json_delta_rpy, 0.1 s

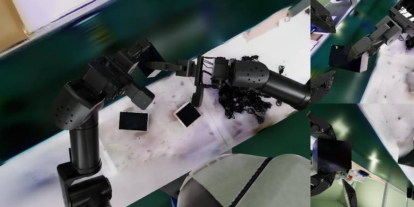R 454 -14 134, 60 70 -39, 3 47 88, 68. L 481 7 204, 24 -50 -83, -24 80 -55, 92. Camera 292 55 890, 3 -2 -100, -48 -88 0

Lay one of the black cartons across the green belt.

{"right": {"grip": 0.65}, "left": {"position": {"x": -0.5, "y": 1.7, "z": -3.7}, "rotation": {"roll": 1.6, "pitch": -0.8, "yaw": -1.5}}}
